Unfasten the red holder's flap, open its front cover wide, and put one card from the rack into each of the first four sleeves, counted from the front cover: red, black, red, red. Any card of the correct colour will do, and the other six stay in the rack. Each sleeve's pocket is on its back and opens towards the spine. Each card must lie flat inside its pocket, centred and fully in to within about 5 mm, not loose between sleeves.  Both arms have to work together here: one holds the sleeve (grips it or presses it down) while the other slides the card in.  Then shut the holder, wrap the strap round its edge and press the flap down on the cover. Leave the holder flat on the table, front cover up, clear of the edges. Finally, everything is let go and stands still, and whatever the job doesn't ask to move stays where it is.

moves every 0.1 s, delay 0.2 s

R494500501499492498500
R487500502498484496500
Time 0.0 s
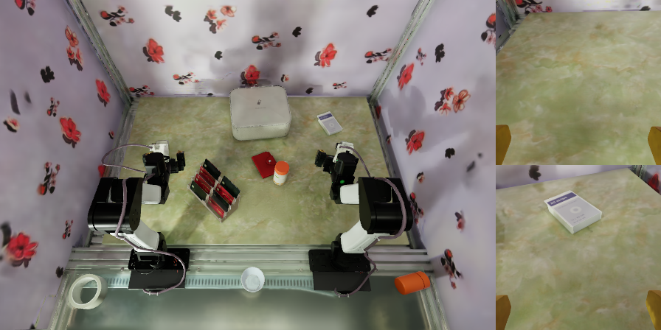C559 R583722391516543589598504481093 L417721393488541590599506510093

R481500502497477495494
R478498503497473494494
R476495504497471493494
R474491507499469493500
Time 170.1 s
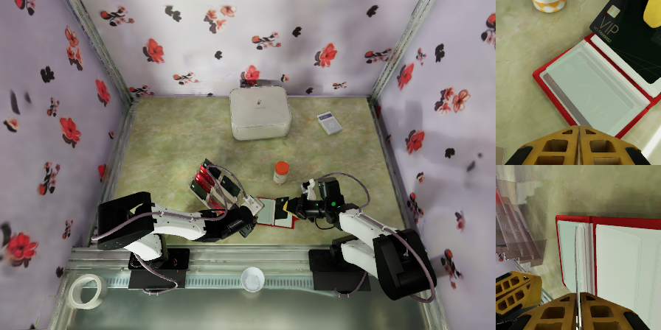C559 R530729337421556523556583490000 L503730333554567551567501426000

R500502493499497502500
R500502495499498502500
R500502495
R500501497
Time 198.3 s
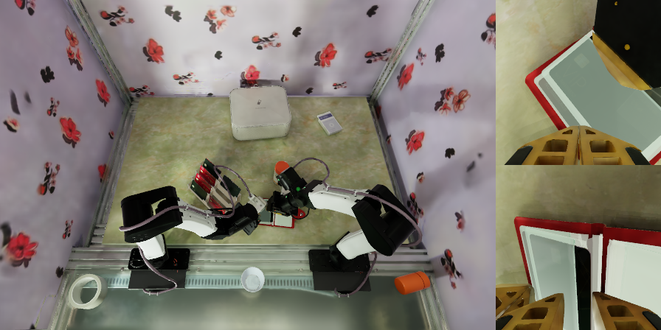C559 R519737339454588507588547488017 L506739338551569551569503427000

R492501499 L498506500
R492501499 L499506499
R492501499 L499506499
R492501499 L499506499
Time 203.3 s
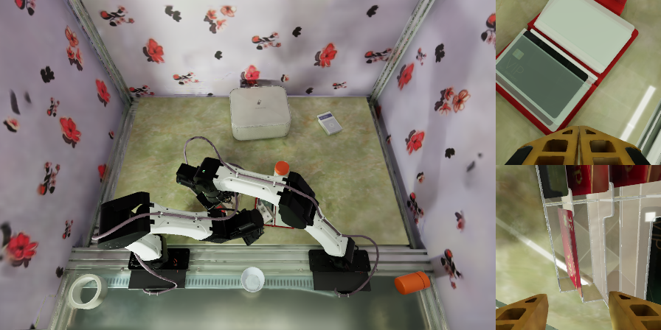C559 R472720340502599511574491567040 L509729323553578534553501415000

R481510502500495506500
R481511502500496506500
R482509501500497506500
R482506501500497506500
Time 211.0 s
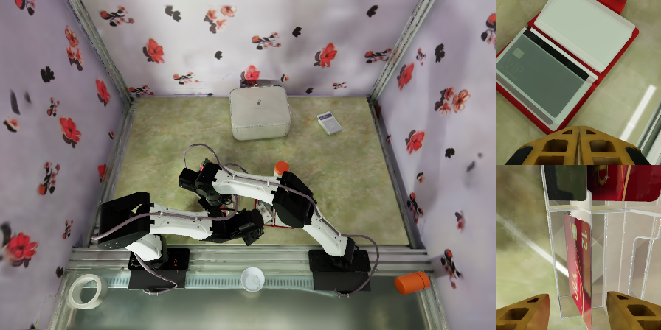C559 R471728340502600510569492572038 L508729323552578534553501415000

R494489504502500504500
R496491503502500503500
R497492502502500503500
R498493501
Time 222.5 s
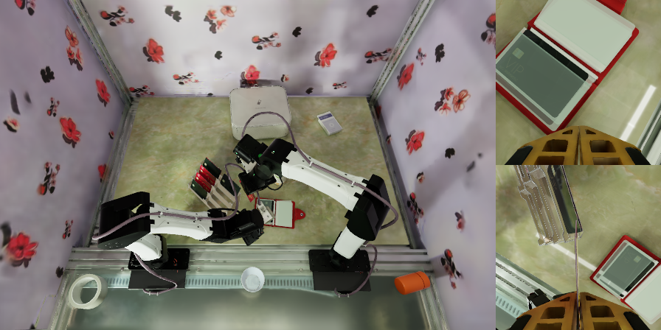C559 R500698343469595506585525546000 L508729323552578534553501415000

R533501503498510517500
R533502499499509517500
R532502497499508517500
R531504495499507516500
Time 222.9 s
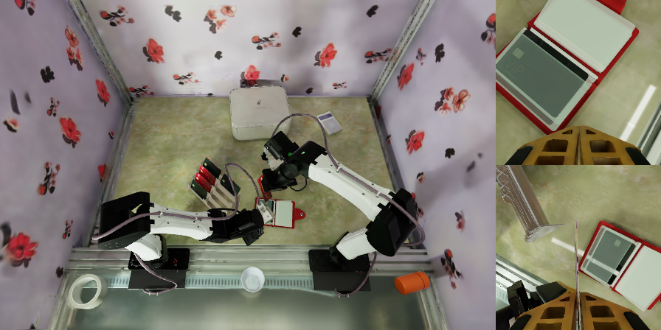C559 R516701343458591504588539528000 L508729323552578534553501415000

R531505493500507516500
R518502495502503512500
R519503494502503512500
R523505494501503513500
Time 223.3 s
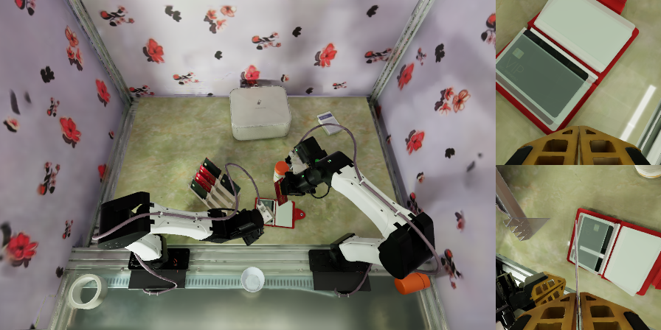C559 R529703341449586506586550513000 L508729323552578534553501415000

R533510490499506514500
R522506491501503510500
R520506486500501510500
R523509483499501511500
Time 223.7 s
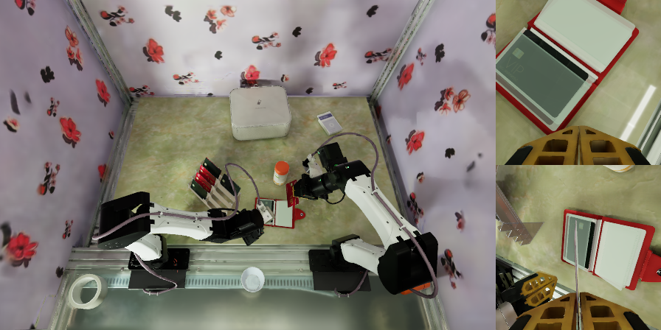C559 R539705341441580512581559502000 L508729323552578534553501415000

R535513482497505512500
R522510483498501509500
R516513481499498509500
R515520480499497509500
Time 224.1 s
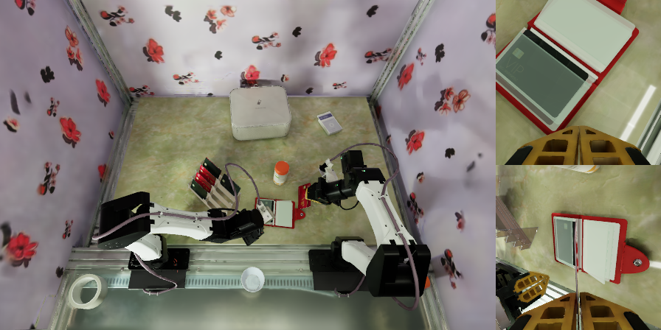C559 R548708339437576515576565493000 L508729323552578534553501415000

R521527481498500509500
R507526486500498507500
R491522491504494504500
R482519497507494503500
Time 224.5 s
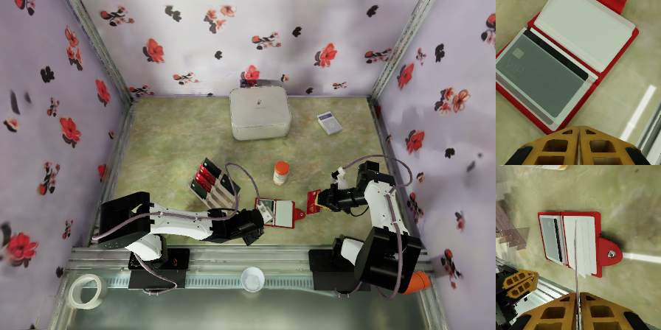C559 R556715335432572515571569485000 L508729323552578534553501415000

R483518504508496502500
R488512507507499502500
R490510508507501502500
R491509507506501502500
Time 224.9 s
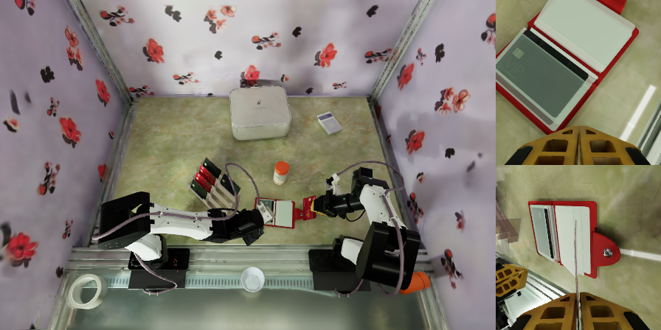C559 R552721334431571512571570492000 L508729323552578534553501415000

R490510504505501502500
R492507503505500502500
R493506500503500502500
R493504497501500502500
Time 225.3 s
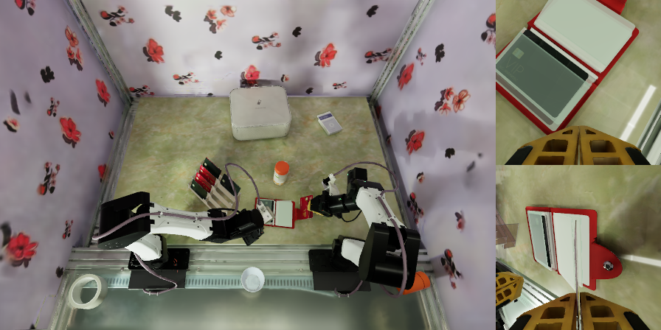C559 R550724335431571514571570492000 L508729323552578534553501415000

R492505493499500503500
R493504492
R495503494
R496501496502499502500
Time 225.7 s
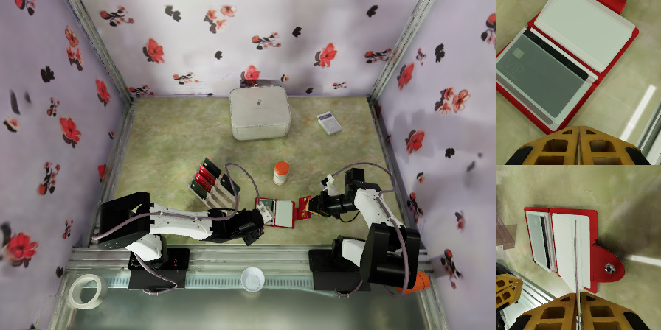C559 R549725335431571513570570490000 L508729323552578534553501415000

R496501497503499502500
R496501497503499502500
R496501497503499502500
R496501498
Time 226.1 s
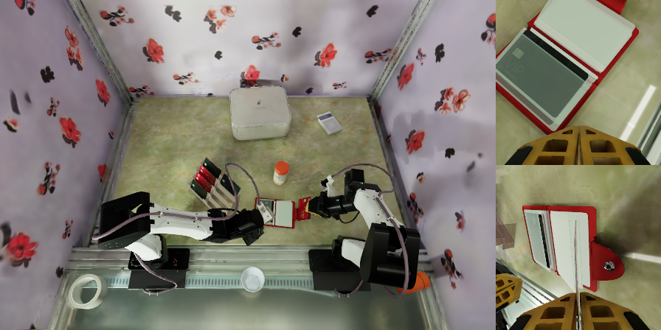C559 R549725334431571513570570490000 L508729323552578534553501415000

R497500499
hold
hold
hold
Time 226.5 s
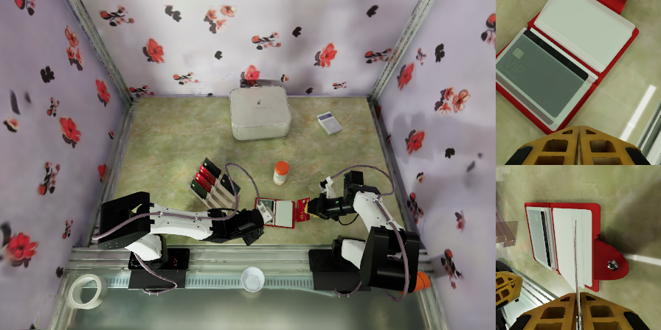C559 R548725333430570514569572492000 L508729323552578534553501415000

hold
hold
R501505501
R502509501
R502510501
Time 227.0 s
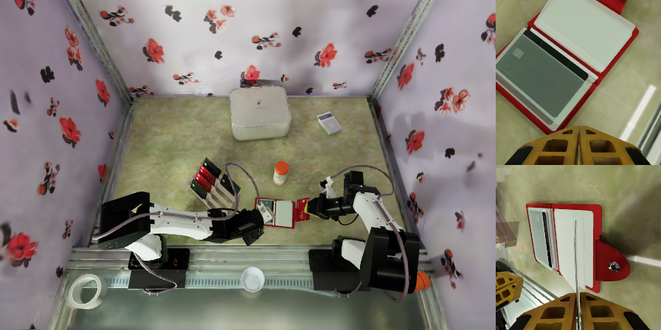C559 R548725334429569514569572492000 L508729323552578534553501415000

R501510502
R500509504
R500508505
R497507504
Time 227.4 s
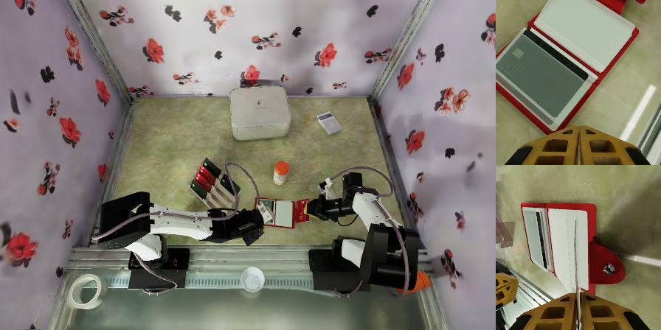C559 R548727334429569514569572492000 L508729323552578534553501415000

R494505503
R495504502
R498503502
R501502503
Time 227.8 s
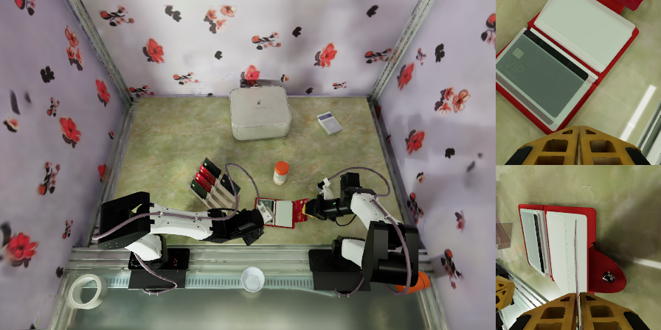C559 R547729334429569514569572493000 L508729323552578534553501415000

R501502502
R501501501
hold
hold
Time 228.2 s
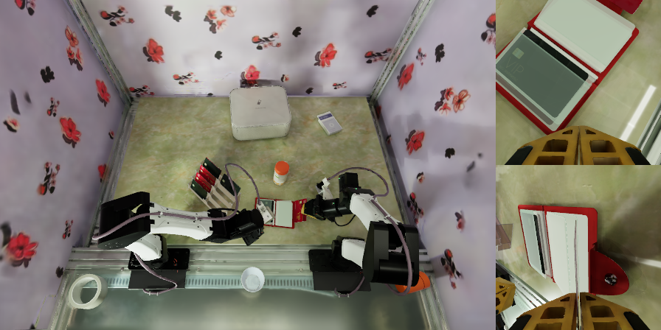C559 R546729334429569514569572492000 L508729323552578534553501415000

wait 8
R498502500
R495504500
R495504500
R495503500
